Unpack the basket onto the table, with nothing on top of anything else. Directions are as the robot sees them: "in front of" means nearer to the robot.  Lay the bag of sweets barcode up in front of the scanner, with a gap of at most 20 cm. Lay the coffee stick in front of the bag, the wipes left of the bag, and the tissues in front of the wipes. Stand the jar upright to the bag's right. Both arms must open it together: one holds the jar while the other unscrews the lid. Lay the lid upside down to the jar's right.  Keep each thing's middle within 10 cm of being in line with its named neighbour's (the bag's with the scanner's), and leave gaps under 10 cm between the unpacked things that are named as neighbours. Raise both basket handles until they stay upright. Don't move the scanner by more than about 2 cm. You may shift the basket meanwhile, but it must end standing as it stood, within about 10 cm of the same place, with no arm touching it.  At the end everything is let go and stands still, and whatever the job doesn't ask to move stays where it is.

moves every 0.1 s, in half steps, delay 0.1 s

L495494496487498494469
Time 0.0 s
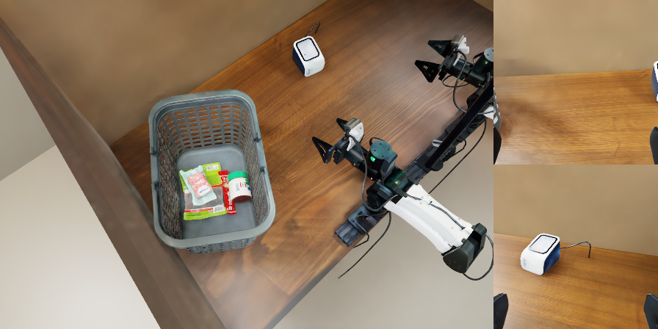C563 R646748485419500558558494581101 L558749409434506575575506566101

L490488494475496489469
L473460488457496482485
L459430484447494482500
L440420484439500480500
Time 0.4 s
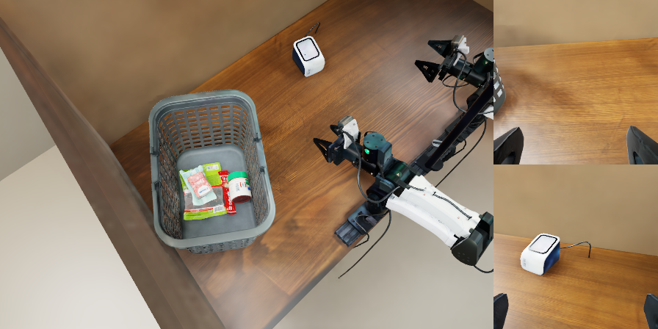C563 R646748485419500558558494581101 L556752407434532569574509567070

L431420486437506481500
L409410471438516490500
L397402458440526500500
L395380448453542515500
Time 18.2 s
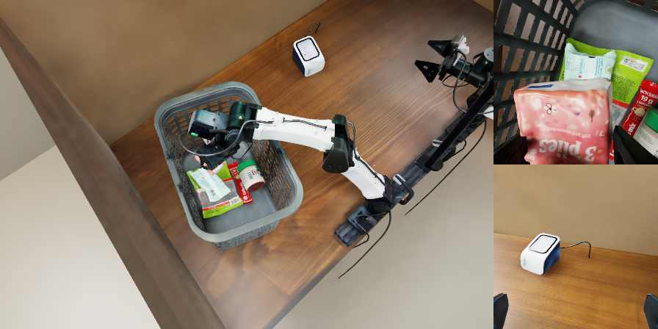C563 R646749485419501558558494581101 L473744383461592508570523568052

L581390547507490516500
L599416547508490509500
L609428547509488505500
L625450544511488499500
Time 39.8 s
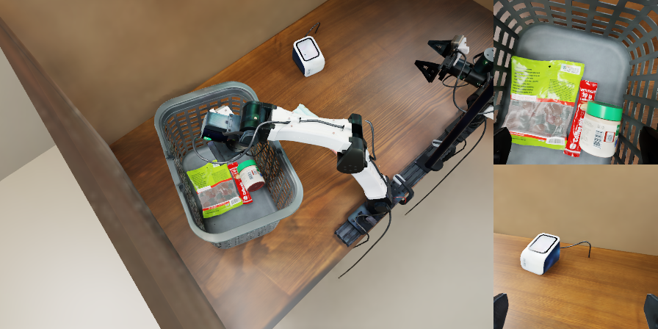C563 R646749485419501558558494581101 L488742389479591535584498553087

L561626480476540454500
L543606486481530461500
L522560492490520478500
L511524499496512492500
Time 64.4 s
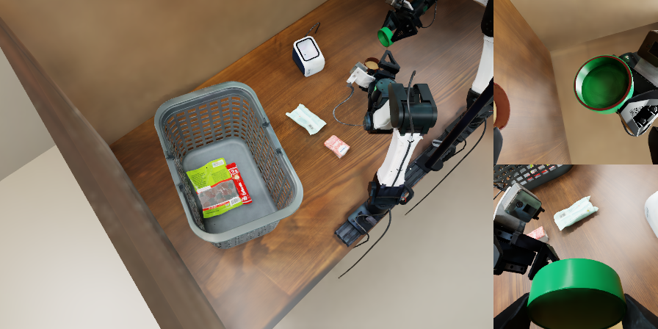C563 R616747499428548449467541585065 L609752479520497598520402493099

R502496504493504505490 L509448533499528429500
R502498501496502502490 L517480543500522450500
L515498536499514473500
L508504522497508485500
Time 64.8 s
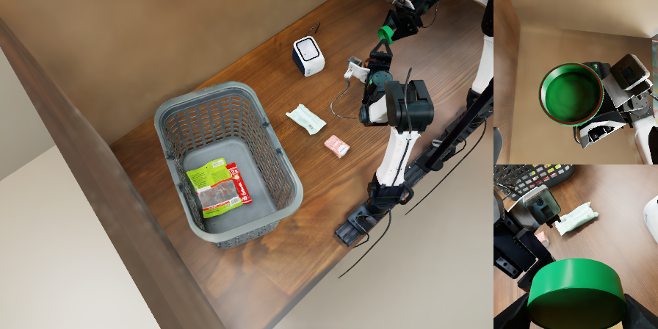C563 R616746500426545450467541585065 L609748484528490595485401494099

L504484511502504494500
L502480510505502497500
L502480510506502500500
L501482511507502501500
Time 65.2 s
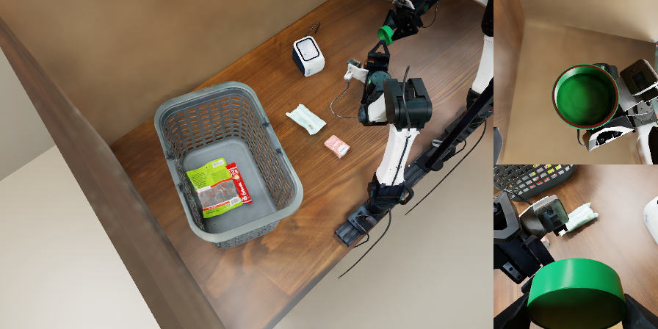C563 R616746500426544450467541585065 L610749485529491595480402496099

L501486508
L500494506
hold
hold
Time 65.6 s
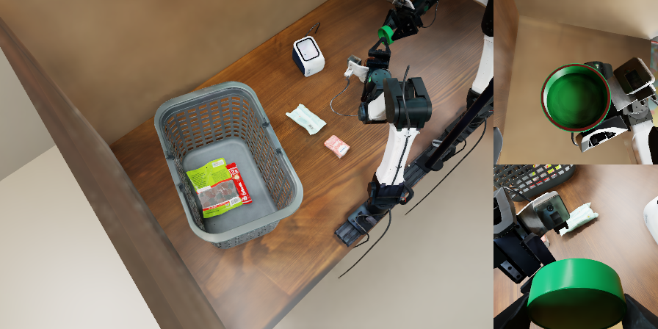C563 R616746500426544450467541585065 L610747486530488595480402494099

hold
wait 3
L504498511
L508496522
L513496534
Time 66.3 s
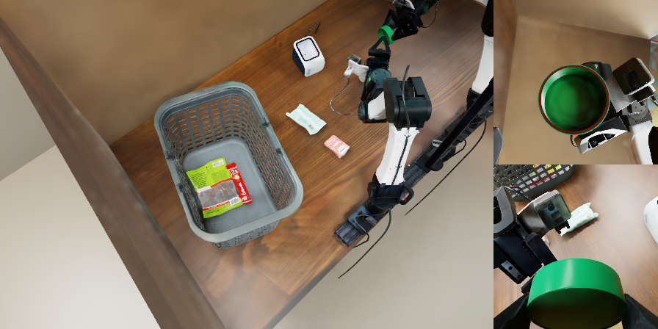C563 R616746500426544450467541585065 L610746487531487594480402493099

L515500538
L514504527
L514504524
L509506523
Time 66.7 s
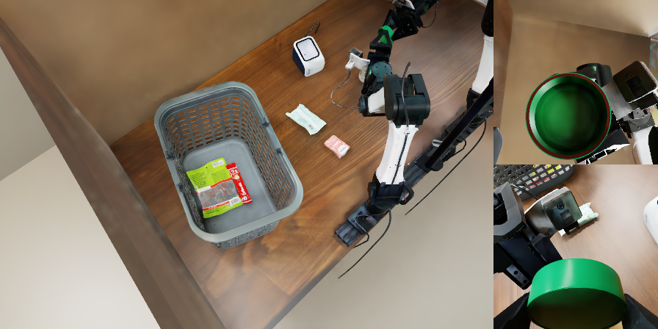C563 R616746500426544450467541585065 L612745492532486594480402493099

L511506525
L509506521494496500500
L507506519496496502500
L506502518
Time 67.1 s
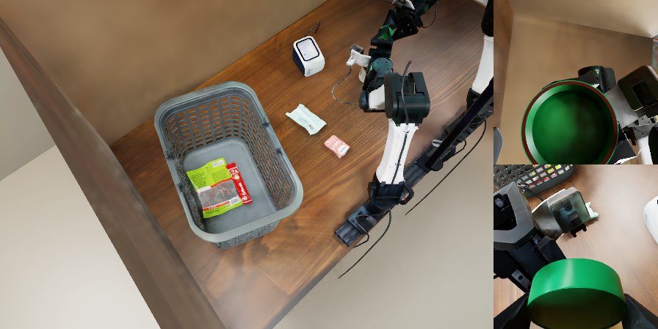C563 R616746500426545450467541585065 L613745496532487594480402493099

L507504519
L509506518
L507508511
L505508507
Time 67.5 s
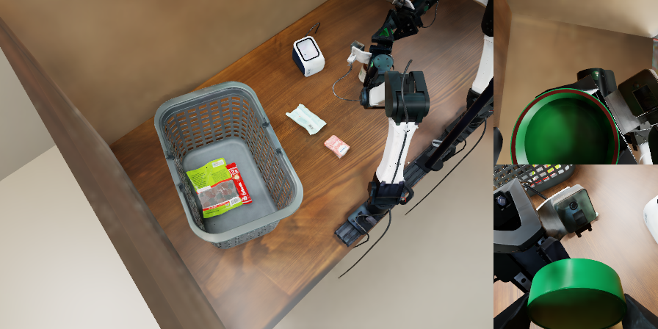C563 R617746500426545450467541585065 L614744498532487594480402493099

L502508504
L502508504
L503510503
L502508504
L503506503
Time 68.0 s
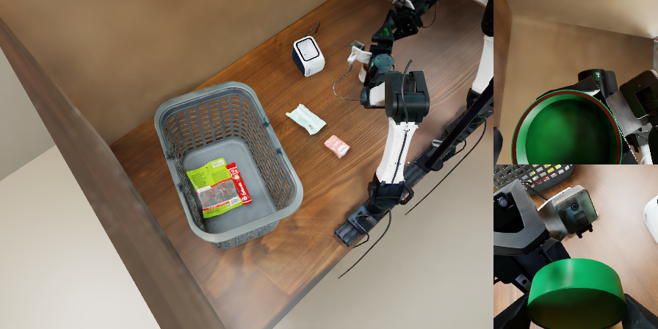C563 R617746500426545450467541585065 L614745499531487594480402493099

L502504501
hold
hold
hold
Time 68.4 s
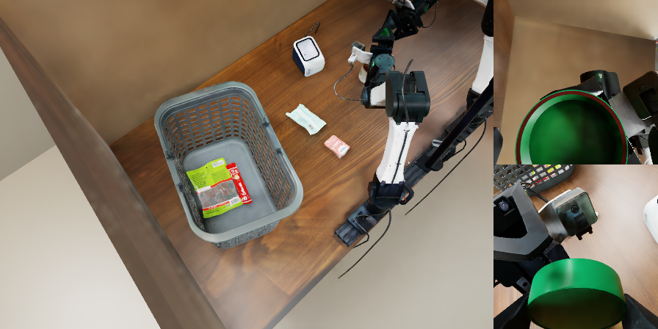C563 R617746500426545450467541585065 L614745499530488595481402494099

L500500500498500499494
L500500500498500499494
L500498500501500498488
L501498498501500498488
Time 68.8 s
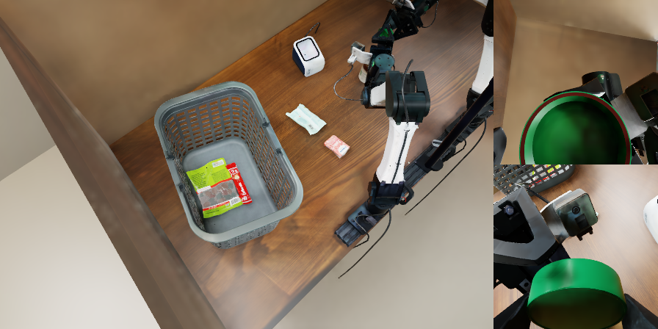C563 R617746500426545450467541585065 L614746499530489595481402495091

L501498498501500498488
L500498500501500498488
L498498499501500498488
L498498499501500498488
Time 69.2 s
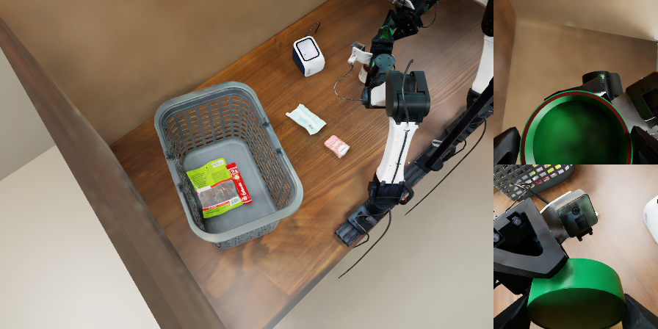C563 R617746500426545450467541585065 L615746499530489595481402494072

L500498500500500500488
L500502500498500499488
L500500500498500499488
L500500500498500499494
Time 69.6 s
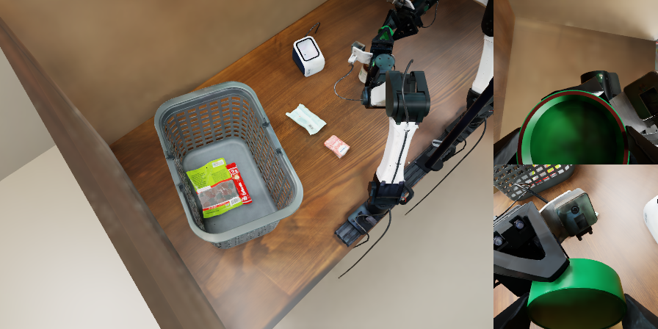C563 R617746500426545450467541585065 L615745499530488595481402494065

L500500500500500500494
L500500500500500500494
L500500500498500499504
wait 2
R502500501499500502531
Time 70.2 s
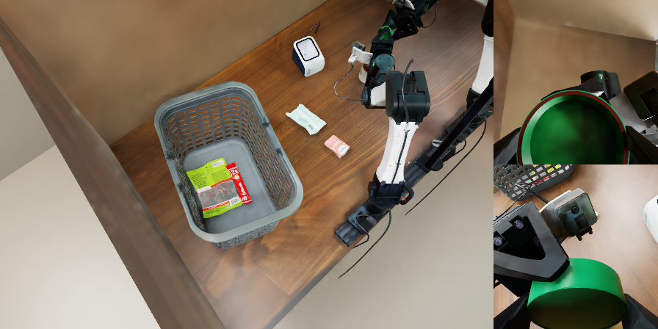C563 R617746500426545450467541585065 L615745499530488595481402494065

R502500501499500502531
R527494515500500500519
R550488524
R590494539515510489500
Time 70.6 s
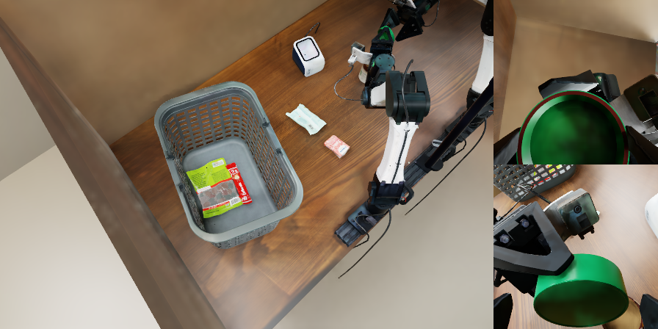C563 R619745501426544449468544584095 L614746499530489595480402495065

R620506543532516477500
R632516530542530462500 L510506519497494516500
R630516510548538452500 L523514538491490529500
R618518502542552449500 L541516557486484554500
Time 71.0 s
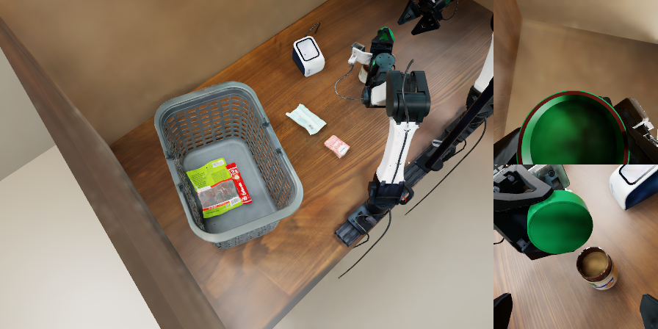C563 R637746510425558467484533593095 L616748501529494595482402499065

R612528503531566450500 L546520567485480571500
R607532509525578458500 L546522560485482584500
R605532512521584465500 L540526555485484589500
R599522513521588478500 L533534541483490592500
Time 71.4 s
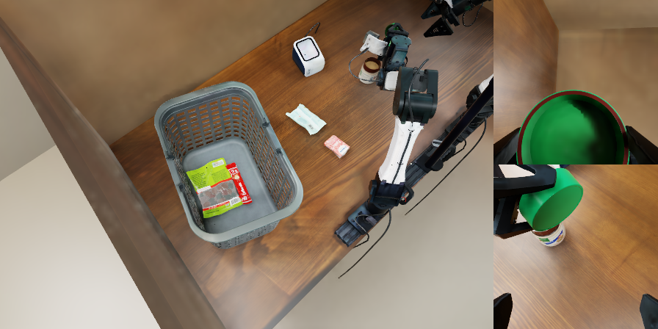C563 R653747514434575509519505598095 L626752510524517596514402514065

R598518514522590487500 L531538531481494594500
R596512513524590496500 L527536520480500593500
R595508512525590505500 L525536513477506593500
R593502507527588515500 L522538505475510592500
